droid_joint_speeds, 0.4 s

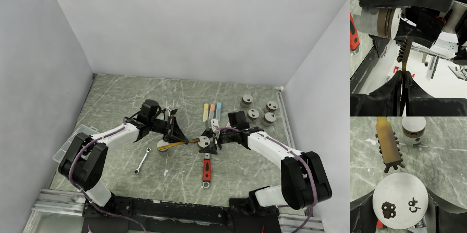R joints 16 83 42 -16 -65 -55, 243 -90 109, -1 94 -35, 100 2 1, 55. L joints -30 98 56 4 64 -64, 232 -18 177, -14 -96 -26, 11 -28 95, 6. Camera -109 26 901, 53 0 -85, -1 -100 0

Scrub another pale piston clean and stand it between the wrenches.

[0.00, 0.00, 0.00, 0.00, 0.00, 0.00, 0.84, 0.00, 0.00, 0.00, 0.00, 0.00, 0.00, 1.00]
